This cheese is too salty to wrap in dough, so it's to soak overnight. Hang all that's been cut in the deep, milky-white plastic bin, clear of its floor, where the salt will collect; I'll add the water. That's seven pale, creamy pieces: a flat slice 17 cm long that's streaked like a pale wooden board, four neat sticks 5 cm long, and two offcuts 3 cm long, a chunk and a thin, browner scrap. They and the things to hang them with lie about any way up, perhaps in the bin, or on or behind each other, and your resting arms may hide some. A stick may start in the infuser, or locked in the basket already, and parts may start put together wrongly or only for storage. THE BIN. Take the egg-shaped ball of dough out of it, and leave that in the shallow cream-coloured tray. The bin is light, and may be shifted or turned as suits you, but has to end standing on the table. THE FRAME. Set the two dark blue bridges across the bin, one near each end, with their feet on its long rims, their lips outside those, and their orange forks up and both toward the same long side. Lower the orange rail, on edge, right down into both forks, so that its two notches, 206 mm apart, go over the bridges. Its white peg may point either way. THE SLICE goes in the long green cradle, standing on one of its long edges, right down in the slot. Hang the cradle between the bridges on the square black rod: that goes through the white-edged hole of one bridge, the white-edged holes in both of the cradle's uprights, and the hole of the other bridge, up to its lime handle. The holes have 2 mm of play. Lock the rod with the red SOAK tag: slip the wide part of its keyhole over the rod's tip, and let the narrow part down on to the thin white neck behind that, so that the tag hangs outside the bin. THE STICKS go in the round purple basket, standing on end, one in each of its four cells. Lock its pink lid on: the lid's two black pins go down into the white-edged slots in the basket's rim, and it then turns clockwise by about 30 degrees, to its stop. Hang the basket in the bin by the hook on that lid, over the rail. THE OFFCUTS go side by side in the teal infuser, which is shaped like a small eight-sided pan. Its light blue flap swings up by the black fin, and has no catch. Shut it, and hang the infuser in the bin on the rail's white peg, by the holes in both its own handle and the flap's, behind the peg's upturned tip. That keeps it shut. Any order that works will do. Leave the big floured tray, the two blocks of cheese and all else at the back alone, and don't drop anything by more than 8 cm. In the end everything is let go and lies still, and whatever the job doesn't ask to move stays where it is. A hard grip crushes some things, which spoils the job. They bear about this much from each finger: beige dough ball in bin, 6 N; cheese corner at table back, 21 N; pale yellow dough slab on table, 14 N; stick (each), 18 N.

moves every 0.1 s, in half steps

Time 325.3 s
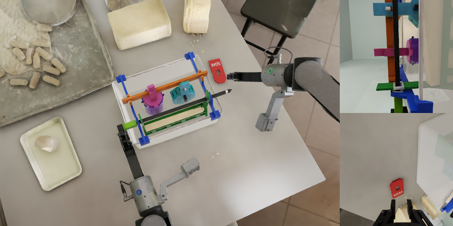C571 R544726355455581538411458484020e624667268 L466713312463502593502600499015e464703175

R481514528515482471500
R480516527515484471500
R487508517509490484500
R486506513508490486500
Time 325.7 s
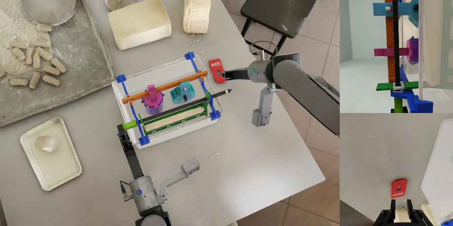C571 R542729358464584541407474473020e618670273 L466713312463502593502600499015e464703175

R495510517510490480500
R487512515507490481500
R491506510505494489500e491490518
R493504508504496493500e496486515
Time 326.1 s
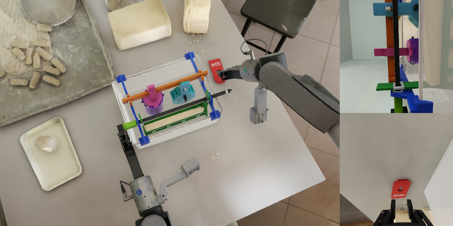C571 R540731361472586544407487465020e614670276 L466713312463502593502600499015e464703175

R499504512505494489500
R498506514508494488500
R493508510506494487500
R493510508506494487500
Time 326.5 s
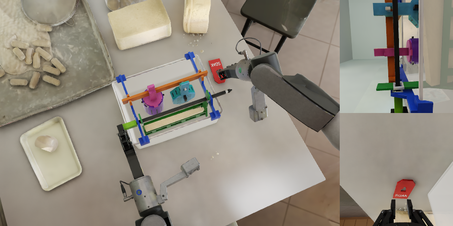C571 R540732364478586547408498461020e612669278 L466713312463502593502600499015e464703175

R494504507504496493500
Re500490506
Re503490505
R503500503
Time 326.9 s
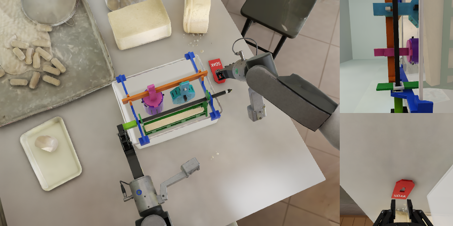C571 R539733364479586547409500460020e611668280 L466713312463502593502600499015e464703175

R503500503
hold
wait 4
R493508502500500500533
R486516504500500500533
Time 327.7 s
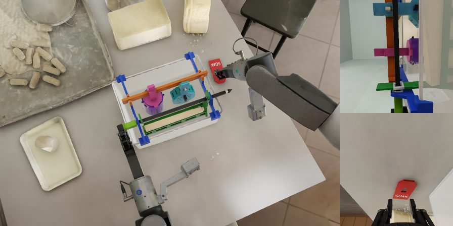C571 R539734365480586548408500460040e610669280 L466713312463502593502600499015e464703175

R484520506500500500522
R486518506500500500505
R491512504
R493510504
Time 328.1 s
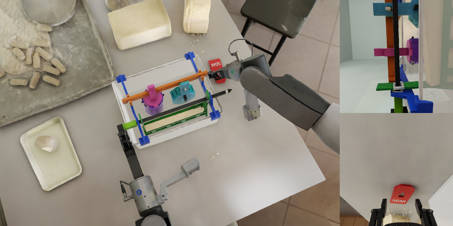C571 R537737366480586548408500460053e608670281 L466713312463502593502600499015e464703175

R494510507e495490509
R494510505e497490510
R496508505
R498508508
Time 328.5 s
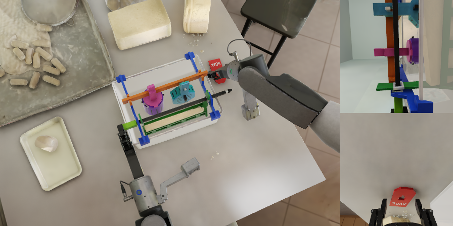C571 R537739367480586548408500460053e607669282 L466713312463502593502600499015e464703175

R494510507
R495506503
R496502501
hold
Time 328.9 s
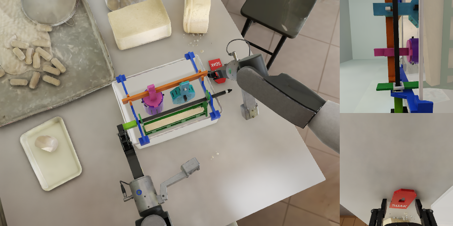C571 R537740367480586548408500460053e606669282 L466713312463502593502600499015e464703175

hold
hold
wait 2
R498500499500498500494
R500500500500498500494
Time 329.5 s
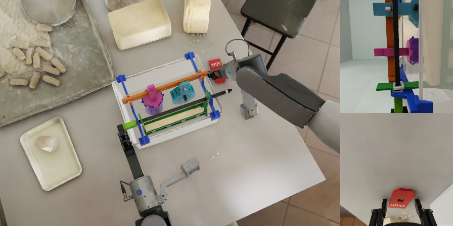C571 R536740367479586547409500460050e606669282 L466713312463502593502600499015e464703175

R502500499500500500488
R502500499500500500488
R501500498500500500488
R500500500499500502488
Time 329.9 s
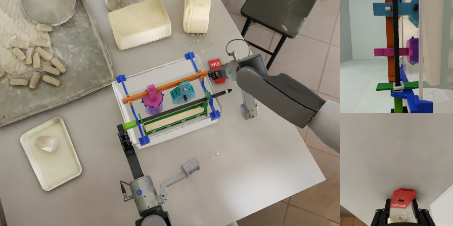C571 R536740367479586547409500460039e606669282 L467713312463502593502600499015e464703175

R500500500499500502488
R502500501500500500494
R500500500500500500494
R500500500500500500494
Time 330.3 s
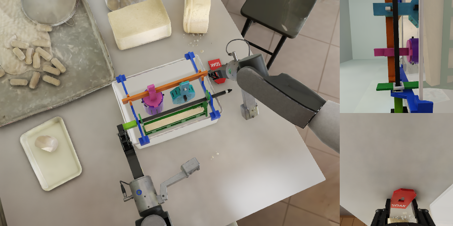C571 R536740367479586547409500460038e606669282 L467713312463502593502600499015e464703175

R500500500500500500504
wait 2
R509476498496504501500
R518450497489508503500
R522444496481514507500
R522454490476518510500
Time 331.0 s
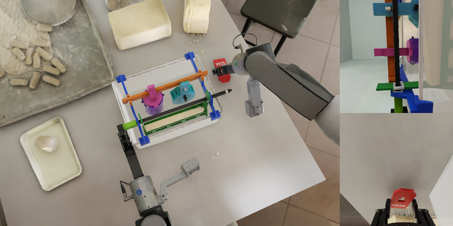C571 R539733364479590538406492467038e607667283 L467713312463502593502600499015e464703175

R523464486474520509500
R523464484474520509500e508468515
R523464486472520509500e510460517
R530464490473522507500
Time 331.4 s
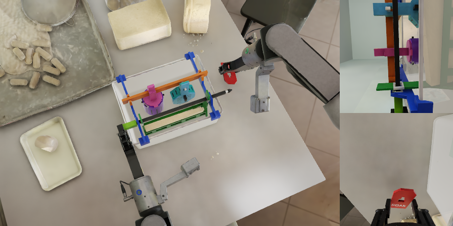C571 R543728360477595523403481482038e609662285 L467713312463502593502600499015e464703175

R522468488474522509500
R520472487476522512500
R518478487475522514500e514460508
R518480489475522514500e516456509
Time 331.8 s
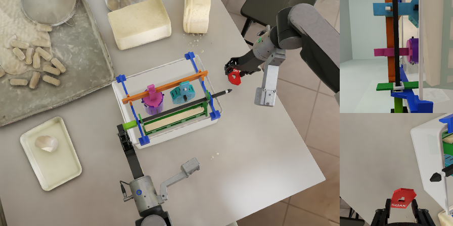C571 R546722355469595506405469504038e610657286 L467713312463502593502600499015e464703175

R521482493478522512500
R514484494479524515500
R510490493479524517500
R509494490480524519500e516478496
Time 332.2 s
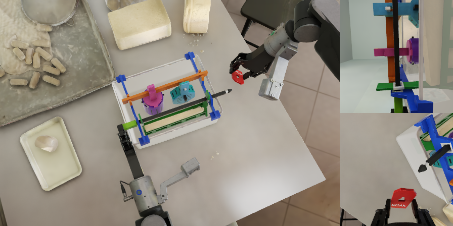C571 R548719353460592498411461522038e612653286 L467713312463502593502600499015e464703175

R509496490480524519500e518476495
R515496492479524517500
R510494493480524519500
R509498490479524517500
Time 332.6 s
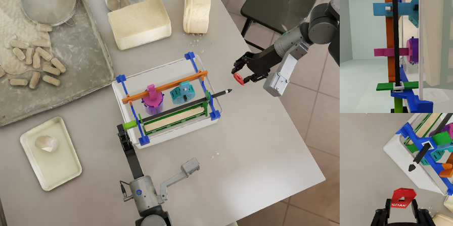C571 R548718351445583493423453543038e616651285 L467713312463502593502600499015e464703175

R508498488477524516500
R504494487478522519500
R503494484476522518500e515488492
R501496482474522517500e514486494
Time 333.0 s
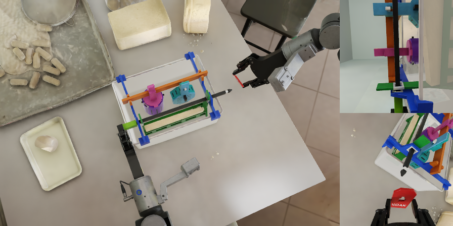C571 R548716347431571488441453565038e619651283 L467713312463502593502600499015e464703175

R501496482475520514500
R499494481475518516500
R497496476475516516500
R496500478478514510500
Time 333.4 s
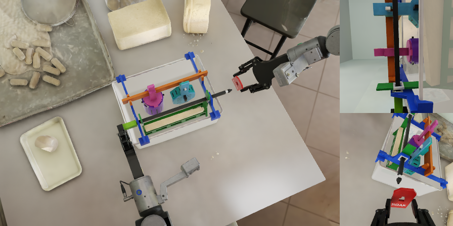C571 R547714344422562487454459578038e620650281 L467713312463502593502600499015e464703175

R497500482481510507500
R497500489490504505500
R498500491492506506500
R495496490488508507500e505490497
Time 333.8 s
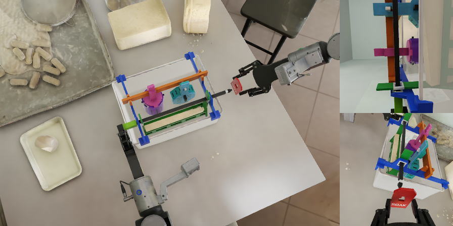C571 R546713341418555485461465585038e622651280 L467713312463502593502600499015e464703175

R496498486486508506500e504488499
R495498488488508507500
R498498493492506506500
R500502494
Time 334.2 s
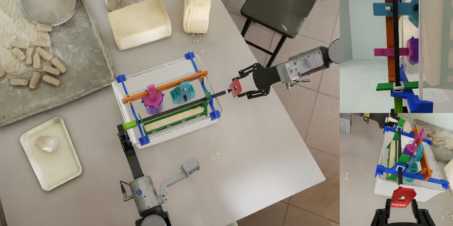C571 R545713340415550486467470589038e623650279 L467713312463502593502600499015e464703175

R501502496
hold
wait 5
R494500498499500498500
R489500495
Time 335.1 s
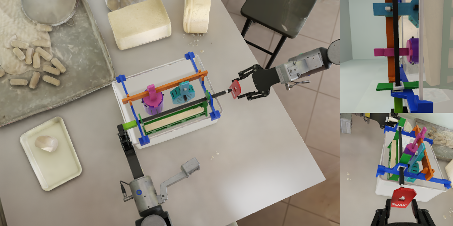C571 R544713339415551485467471590038e623649279 L467713312463502593502600499015e464703175

R485498494498498499500
R485498494
R483498495498500499500
R483498495
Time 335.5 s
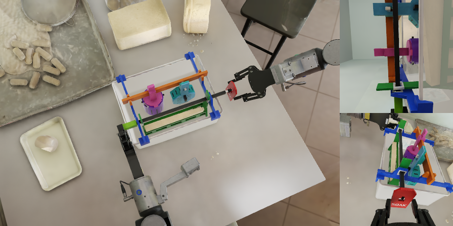C571 R541713338416551484467473590038e623649279 L467713312463502593502600499015e464703175

R487500496498500499500
R488500497
R487500496
R485498496498498499500e495490509
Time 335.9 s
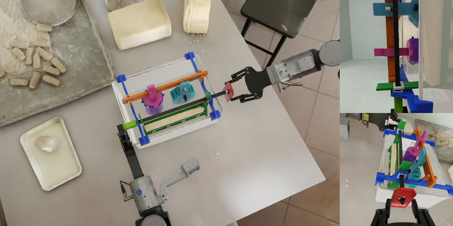C571 R539713337416551484467474591038e623649279 L467713312463502593502600499015e464703175

R490498497e496490507
R496498501
R498498501
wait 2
R498502501
R499506502
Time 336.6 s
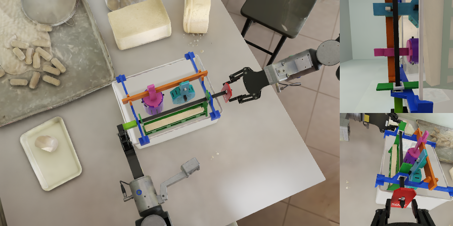C571 R538713337416551483466474591038e622648280 L467713312463502593502600499015e464703175

R499512502
R500514500
R500516500
R502514501
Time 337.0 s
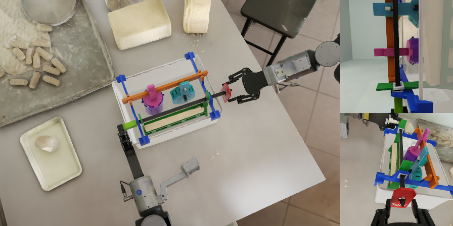C571 R538715337416551483466474590038e621649281 L467713312463502593502600499015e464703175

R502510501
R500506500
hold
hold
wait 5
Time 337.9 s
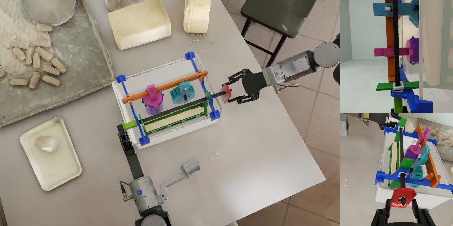C571 R538716337416551483466474591038e621650281 L467713312463502593502600499015e464703175

R500500500500500500520 L500500500500500500517
R500500500500500500520 L500500500500500500517
R500500500500500500514 L500500500500500500514
hold
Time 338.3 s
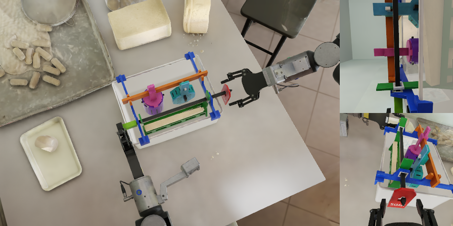C571 R538716337416551483466474591056e621650281 L466713312463502593502600499030e464703175

hold
hold
hold
R517500505 L496500484
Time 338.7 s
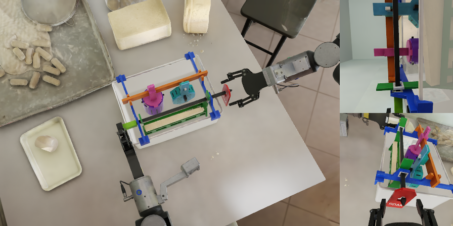C571 R539716337416551483466474590056e621650281 L466713311463502593502600499030e464703174

R534498512 L492500471
R542494512504502501500 L490498464
R538488507508502502500 L490496468
R532488503508502502500 L491498472
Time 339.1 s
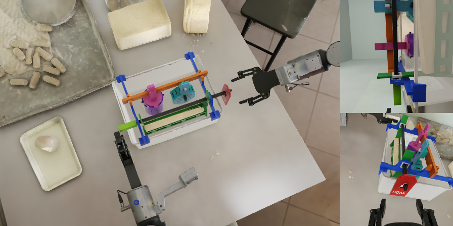C571 R545716338416552484466472590056e622649280 L465713306463502593502600498030e462701169

R516490501 L494498484
R513492499504500501500 L494498486
R513490499505500504500 L494496486
R516490501505500504500 L494496486
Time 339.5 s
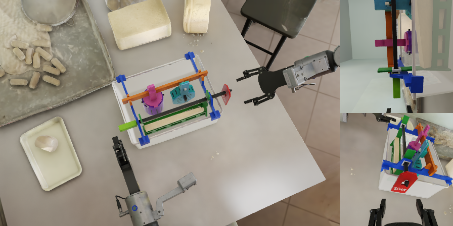C571 R549714338415551486467468589056e624648278 L464713302463502593502600498030e461700166

R515492500506500502500 L496496486
R513490499 L496496486
R513490499504500501500 L493498488
R513490499503500503500 L493498488
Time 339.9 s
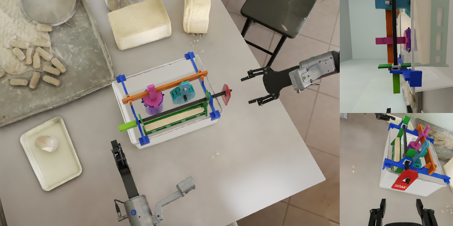C571 R552713338415550487467465588056e626647277 L464713300463502593502600498030e461700164

R506494500e502488501 L496496493
R502496501e501488502 L499496498
R501496502
R501494504
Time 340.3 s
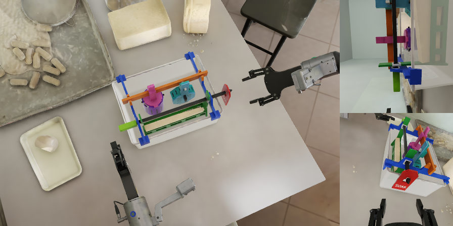C571 R552713338414550488467465588056e626646277 L464713299463502593502600499030e460699163

R501496502
hold
hold
hold
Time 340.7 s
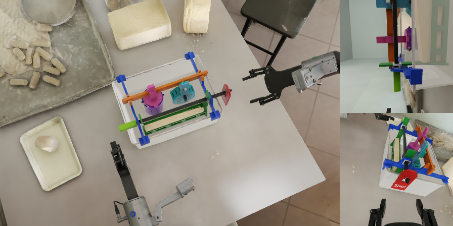C571 R552712338414550488467465588056e626645277 L463712299463502593502600499030e460699163

hold
hold
hold
hold
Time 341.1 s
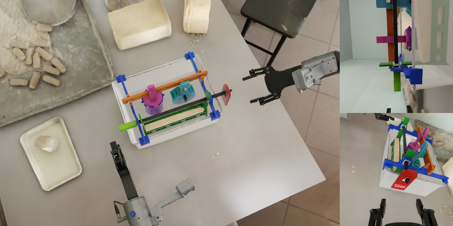C571 R552712338414550488467465588056e626645277 L463712299463502593502600499030e460699163

hold
hold
hold
hold
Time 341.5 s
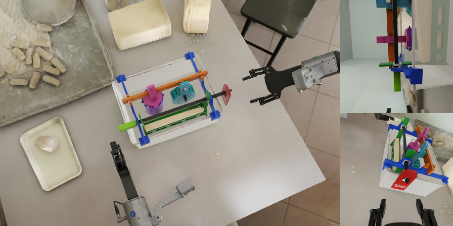C571 R552712338414550488467465588056e626645277 L463712299463502593502600499030e460699163

hold
hold
hold
hold
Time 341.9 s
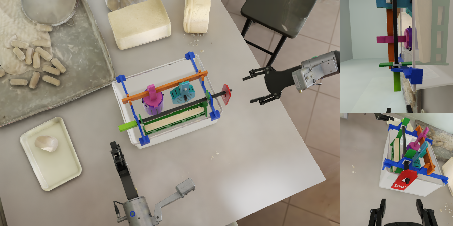C571 R552712338414550488467465588056e626645277 L463712299463502593502600499030e460699163

done
